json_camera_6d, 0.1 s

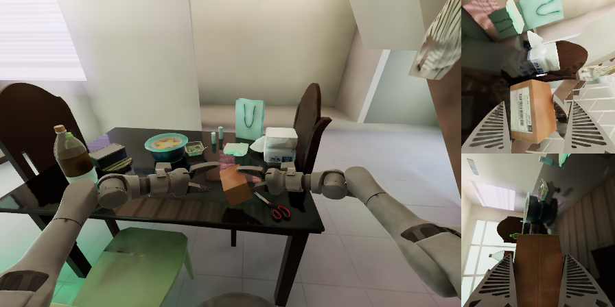R 50 107 778, -86 3 50, 31 81 49, 99. L -69 93 732, 82 -4 58, 30 -82 -48, 118. Base. Camera 623, 0 -86 -51
{"right": {"position": [0.050, 0.107, 0.778], "rotation": [0.396, -0.582, 0.710, 0.311, 0.813, 0.493], "gripper": 0.099}, "left": {"position": [-0.069, 0.093, 0.732], "rotation": [-0.493, -0.566, 0.661, 0.302, -0.824, -0.479], "gripper": 0.118}, "base": [0.000, 0.000, 0.000]}

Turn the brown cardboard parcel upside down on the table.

{"right": {"position": [0.047, 0.110, 0.780], "rotation": [0.313, -0.671, 0.672, 0.402, 0.734, 0.547], "gripper": 0.070}, "left": {"position": [-0.074, 0.095, 0.731], "rotation": [-0.445, -0.665, 0.600, 0.404, -0.747, -0.528], "gripper": 0.120}, "base": [0.000, 0.000, 0.000]}
